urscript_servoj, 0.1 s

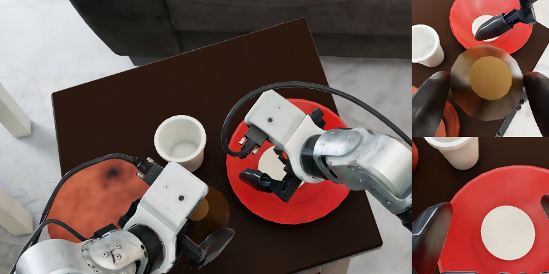R joints -31 -34 17 -12 42 67 9, 333 -86 820, 54 44 -72, 62 -78 -1, 77. L joints -47 47 -29 -33 -95 74 29, 254 15 886, 40 -58 -71, -83 -56 -2, 65. Camera 4 1 1607, 43 -2 -90, -27 -96 -10
servoj([-0.5366, -0.5995, 0.3050, -0.2015, 0.7369, 1.1705, 0.1493]) # right
rq_move(3) # right
servoj([-0.8158, 0.8165, -0.4990, -0.5707, -1.6579, 1.2990, 0.5091]) # left
rq_move(42) # left

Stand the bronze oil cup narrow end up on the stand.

servoj([-0.4823, -0.6170, 0.2905, -0.2280, 0.7355, 1.1466, 0.1514]) # right
rq_move(0) # right
servoj([-0.7733, 0.7634, -0.5449, -0.6029, -1.6663, 1.2509, 0.6276]) # left
rq_move(175) # left
